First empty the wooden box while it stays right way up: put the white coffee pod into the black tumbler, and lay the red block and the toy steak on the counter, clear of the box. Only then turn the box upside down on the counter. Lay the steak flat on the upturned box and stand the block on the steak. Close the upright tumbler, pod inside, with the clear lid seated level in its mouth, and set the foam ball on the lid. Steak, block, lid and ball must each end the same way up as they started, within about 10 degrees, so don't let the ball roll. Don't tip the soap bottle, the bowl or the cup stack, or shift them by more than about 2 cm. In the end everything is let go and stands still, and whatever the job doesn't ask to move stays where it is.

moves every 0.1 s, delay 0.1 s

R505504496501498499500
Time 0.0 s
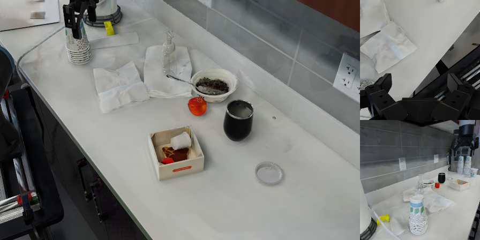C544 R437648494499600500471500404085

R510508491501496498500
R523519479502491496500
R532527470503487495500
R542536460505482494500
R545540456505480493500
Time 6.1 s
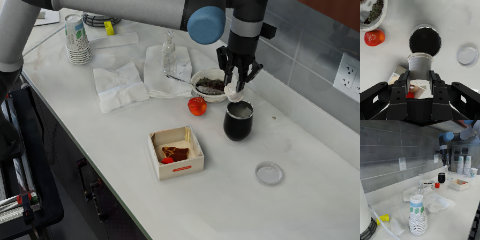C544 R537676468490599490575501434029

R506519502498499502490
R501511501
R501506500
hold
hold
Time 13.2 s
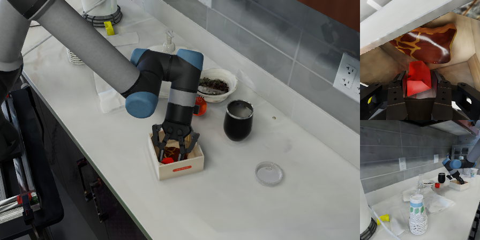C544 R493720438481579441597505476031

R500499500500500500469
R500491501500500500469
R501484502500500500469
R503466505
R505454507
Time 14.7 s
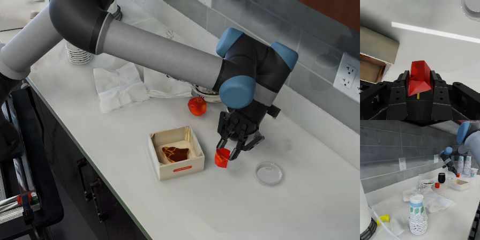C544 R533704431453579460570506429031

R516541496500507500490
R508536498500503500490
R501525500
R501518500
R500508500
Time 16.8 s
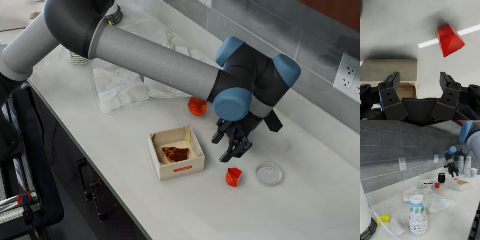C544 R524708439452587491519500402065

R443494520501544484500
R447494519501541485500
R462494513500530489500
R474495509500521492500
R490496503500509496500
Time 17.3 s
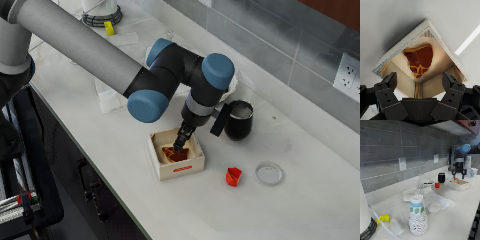C544 R501707447474595515459503409069

R496497502500504498500
R501497500
R501497500
R501497500
R501497500
R501498500
hold
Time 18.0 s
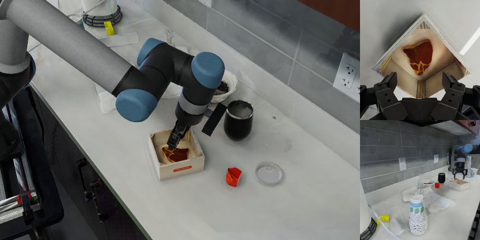C544 R499706448477596517454504411069

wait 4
R499505501500498500492
R499511502500496500492
R495526504500495500492
R492537505500496501500
R490541506
R491537506
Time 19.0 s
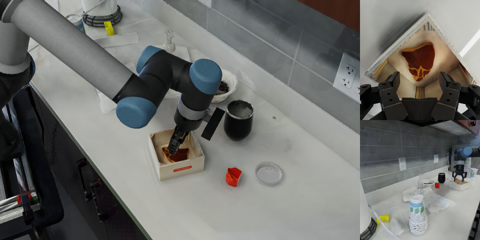C544 R498716449477596515458504409061

R492528505
R493522505
R495512503
R496508503
R497504502
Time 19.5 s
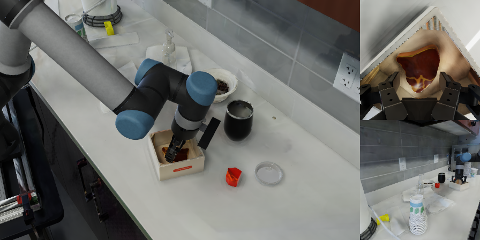C544 R496723450477596515458504409061

R497504501
R498503501
R498502500
hold
hold
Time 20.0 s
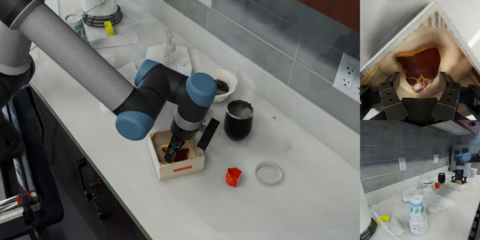C544 R495724451476596515459504409061

hold
hold
R500500500500500500460
R500500500500500499460
R500499500500500500460
R500496500500500500460
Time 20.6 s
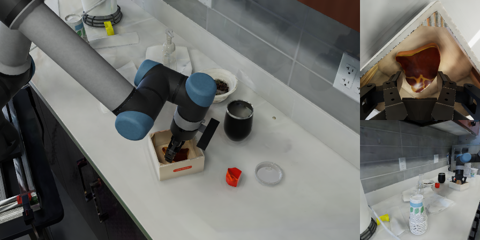C544 R496723451476596515459504409053

R500491500500500500460
R501483500500500499460
R501468500
R502455499
R500449507
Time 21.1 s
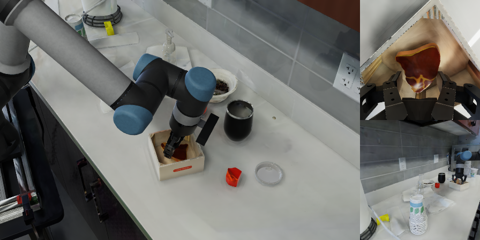C544 R495715451476596515459504409053

R498453514500501499490
R492470533500503499490
R489483544500505499490
R483497561500506500490
R481501567500507500490
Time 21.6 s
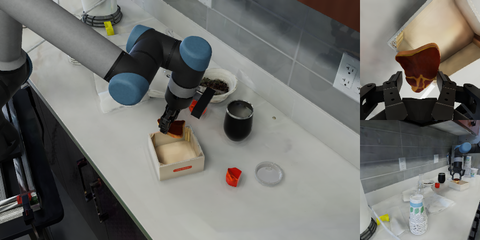C544 R491704465477596517454505411052

R481509565500506500490
R483514557499505499490
R489528539499503499490
R492538527
R497540511
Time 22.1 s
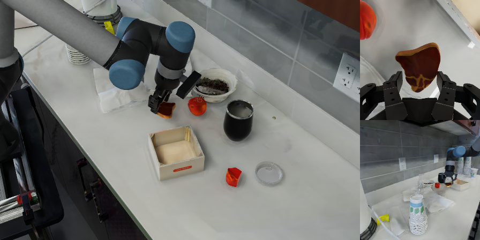C544 R485712487478596518448504415052

R498533505
R500522501
R500515501
R500507501
R500503501
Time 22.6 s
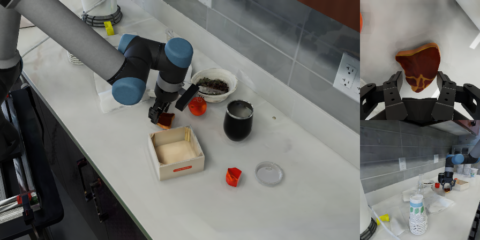C544 R484724489479596518448504415052

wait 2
R500501501
R500502501
R500502501500501500517
R499502500500501500517
R500493499500501500517
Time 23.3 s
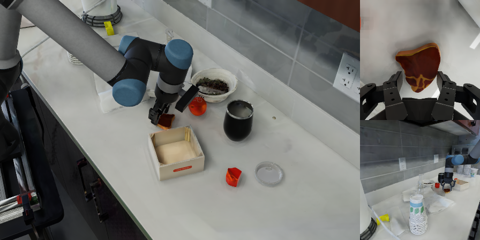C544 R484724489479596518447504415055

R501485498500500500512
R503469490495504496500
R503459482489508491500
R500460467477518483473
R496469459469524477473
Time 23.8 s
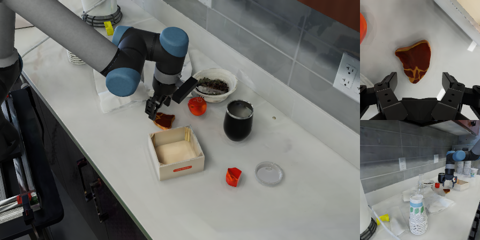C544 R484713484488599508440499420067

R492479453463529473475
R491482453463529473490
R490485454463529473500
R490485455464528473500
R492488465471522479500
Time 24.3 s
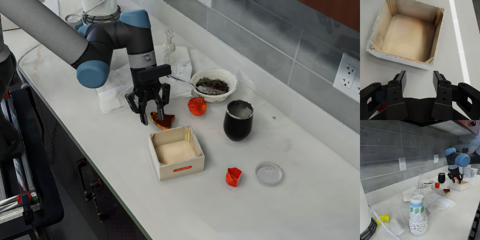C544 R480706465516588455411493454042

R494491474479516485500
R498496488490507493500
R499498496496503497500
hold
hold
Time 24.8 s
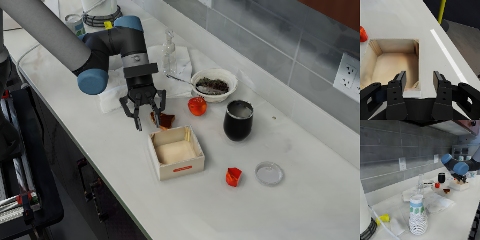C544 R478703456519571432404500472042

hold
hold
hold
R501503496500500500490
R503507492500500500490
R505518482500500500490
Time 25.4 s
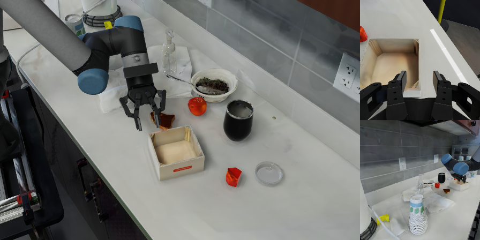C544 R479704455520571432404500472033

R507526475
R507530473
R506526476
R504520482
R502515486
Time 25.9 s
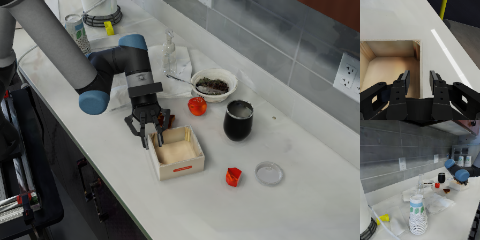C544 R482714446520571432404500472032

R500509492
R499504496
R498502498
R499502499
R499502499
R499502499
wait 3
R500500500500500500469
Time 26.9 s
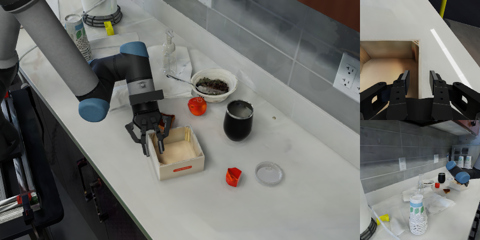C544 R482716444520571432404500472032

R500499500500500500469
R500499500500500500470
R500499500500500500485
R500494500505501501495
R500489499510502503495
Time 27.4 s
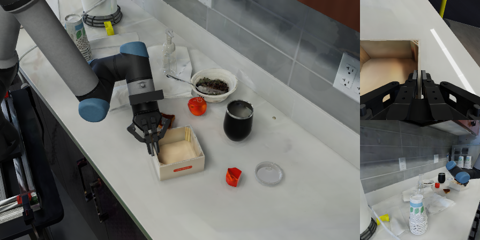C544 R482716444519571432404500472005

R500482499523504506495
R501480499531506508495
R502479500538507508495
R502482500538508507495
R502485499538507506495
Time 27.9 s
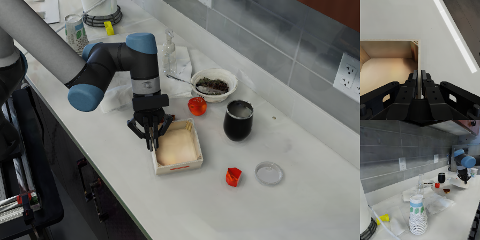C544 R481710444505596472402499481005

R502487499538508506495
R502492499539507505495
R501495500539507504495
R501500500539507503495
R501502501538507502495
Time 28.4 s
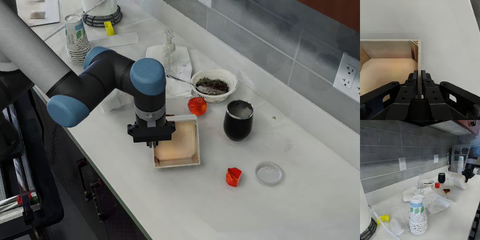C544 R481707444497595533400500492005

R501505501537507502495
R501506501536506501495
R501508500523504501495
R502508499512502500495
R501505499
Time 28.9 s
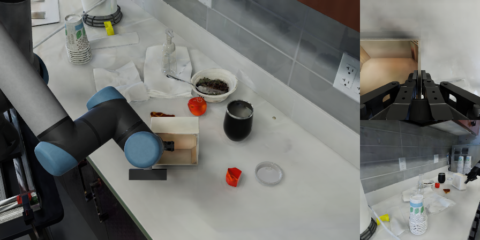C544 R481710445500571570400500501005

R501502499
hold
hold
R501500500500500500527
R501500500500500500527
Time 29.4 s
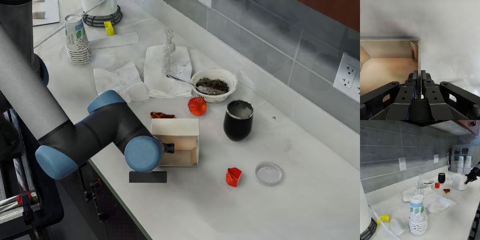C544 R481711445500570571400500501005

R501495495500500500527
R500490490500500500515
R500477477
R500467468
R501457471499499499500
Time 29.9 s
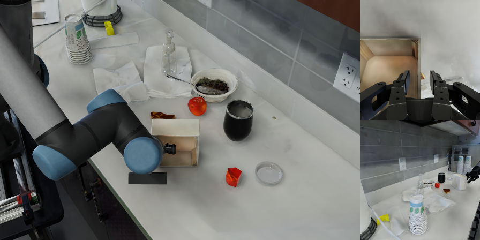C544 R481704438500570571400500501032

R501456481498498499500
R505466498493485493500
R510477506488473488500
R514488514484461483540
R515490515482458482540
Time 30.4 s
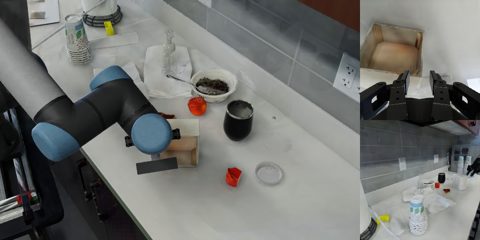C544 R484691436491579561404510473033

R516492516481455481540
R517491517481454481539
R518491516481454481527
R518491517481454481515
R518491516481455481500
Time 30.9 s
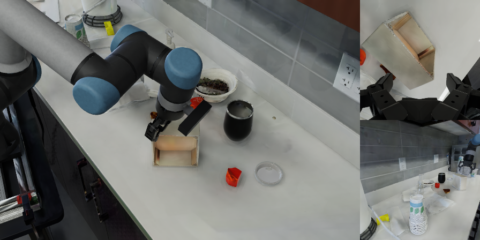C544 R491689442484594529444515419083

R517491517482456481500
R513493513486466485500
R509495511490475489500
R504498506495488495500
R501499504498494498500
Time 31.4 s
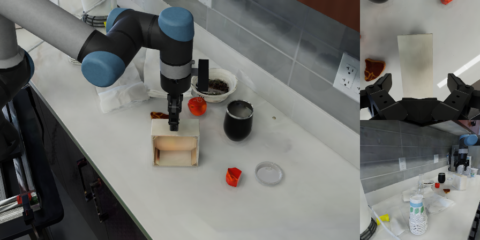C544 R498686448500600500499500400085

R499499501
R499499501
R499499501
hold
R499507502
R499514503
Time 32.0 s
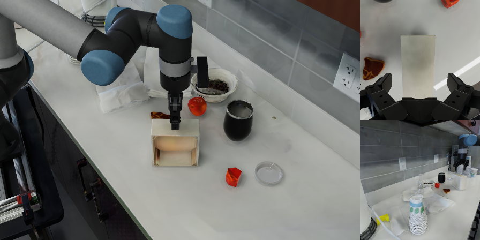C544 R497686448500600500500500400085

R499528503
R499535502
R499534502
R499525502
R499513501
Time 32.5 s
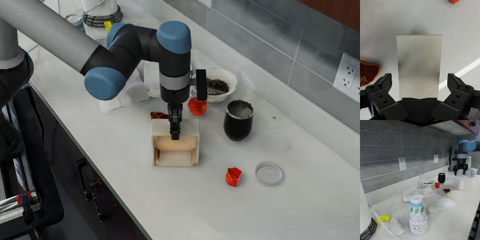C544 R497698449500600500500500400085

R499507501
R499503501
R499503501
R499502500
hold
hold
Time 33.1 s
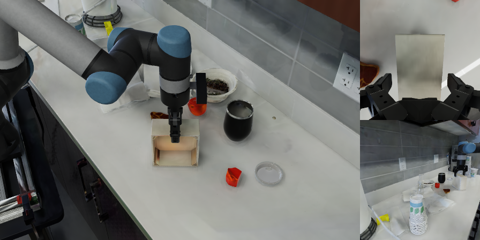C544 R497699449500600500500500400085

hold
R500500500500501500460
R500500500500501500460
R500500500500500500460
R500499500500500500460
R499496495505500500460
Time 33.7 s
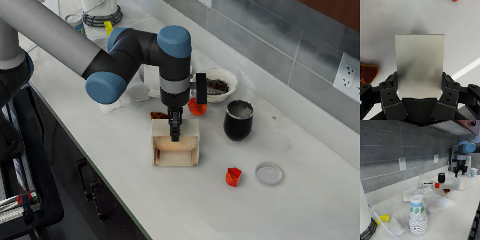C544 R497699449500600500499500400060

R500494489510500500460
R500493476522500500460
R501494468531500500490
R502498461537500499490
R503501461537500499490
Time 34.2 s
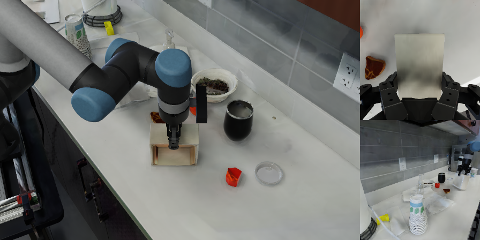C544 R496698439499594535499535406060

R502507461536501499490
R502510462537501500490
R502512469531501500490
R503511474525500499490
R502509484515500499490
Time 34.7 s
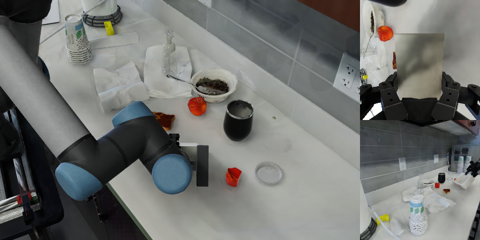C544 R497703425500564577499577436060

R501507488510500499490
R501503494504501500490
R501500496
R502498497500501500525
R501499498500500500525
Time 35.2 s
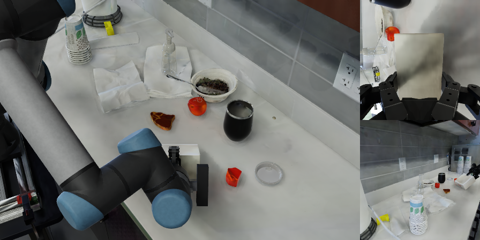C544 R497705423500557582499582443060

R501506495500500500525
R501513493500500499519
R501524490500500499507
R501529488
R500528490
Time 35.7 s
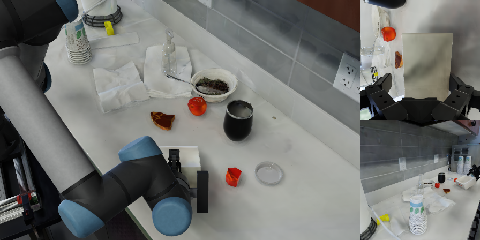C544 R497710421500557582500582443085

R500522493
R500512496
R500505498
hold
hold
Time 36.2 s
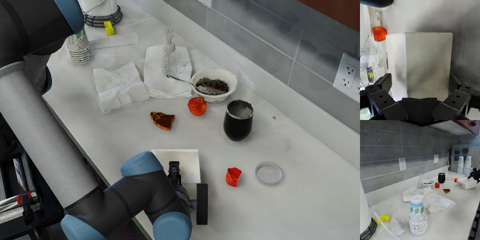C544 R497717419501557582500582443085

hold
R500500494
R500501489
R501497484
R501492484
R501475482
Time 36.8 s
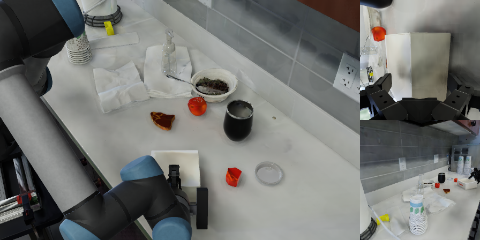C544 R497716414501557582500582443085

R500461482
R500452483
R501452486
R500466499496501500500
R499479510494502500500
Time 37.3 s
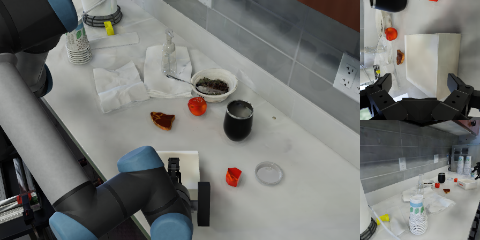C544 R497701409500557582499582443085

R495496532488504502494
R493502547484505502494
R490508564478506503494
R489508570476507503500
R488509574475507504500
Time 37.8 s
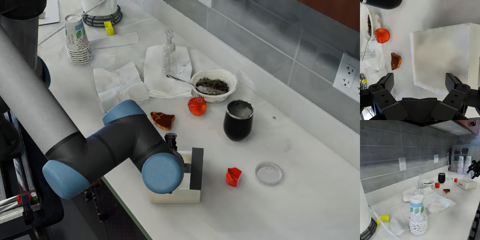C544 R494701427503574568492568427079

R488509574475508504500
R488509573475507504500
R488509573475508504500
R488509574475507503500
R488510574475508503500
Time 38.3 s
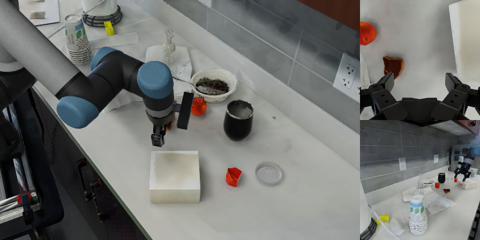C544 R488706462503595530477530407078

R488509568477507503500
R489508562479507503500
R491506545485504502500
R495504531490503501500
R499501513496501501500
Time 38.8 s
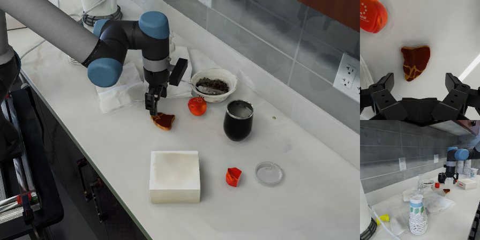C544 R484710487500600501468501405078

R501500506
R501499501
hold
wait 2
R502501501500507499505
R503504501500513499505
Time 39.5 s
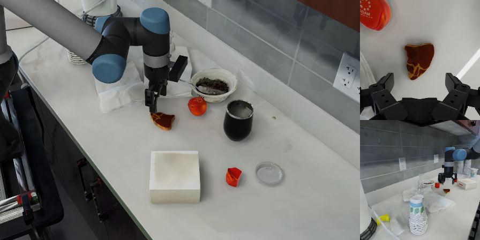C544 R484710488500600500467500406079

R506510501500528500505
R508516501500538501500
R510521502500545500500
R510523502500544500500
R506527502500529500500
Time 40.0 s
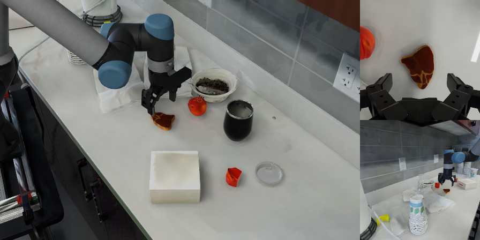C544 R488716488500600500422500438083

R502531501500515500500
R500527500
R499521500
R499511500
R498506500
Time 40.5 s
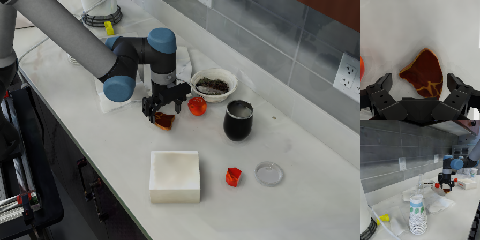C544 R489726489501600500414500448083

R498502500
R498501500
R498501500
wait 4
R500500500500500500460
R500499500500500500460
R500499500500500500460
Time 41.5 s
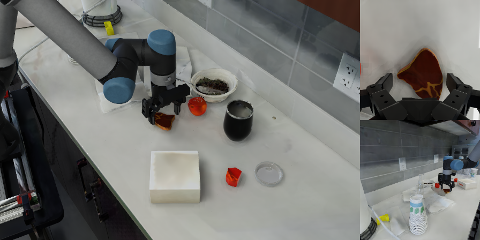C544 R488727489500600500414500448074

R500499500500500500460
R500492500500500500460
R500484499500500500460
R502468492500500500460
R505458484
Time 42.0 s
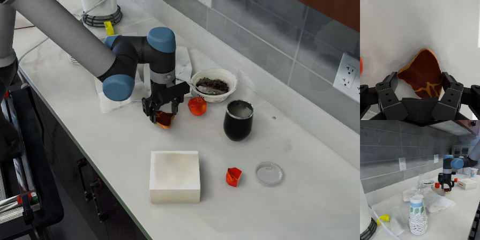C544 R488724488500600500414500448066

R509458462
R512465446
R514472430
R515473426
R515475422
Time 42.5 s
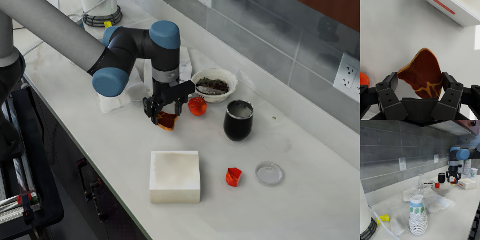C544 R492708465499600500414499448066

R516476422
R515478426
R514480429
R511495444
R509509455
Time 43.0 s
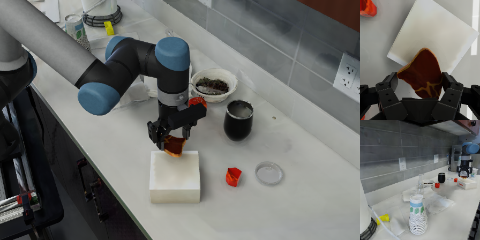C544 R496700436500600500414500448066

R505523476
R504525485
R502521495
R501516497
R500508498
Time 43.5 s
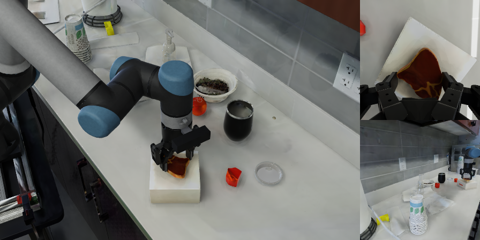C544 R498709427500600500414500448066

R500504498
hold
hold
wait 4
R501500500500500500516
R501500500500500500516
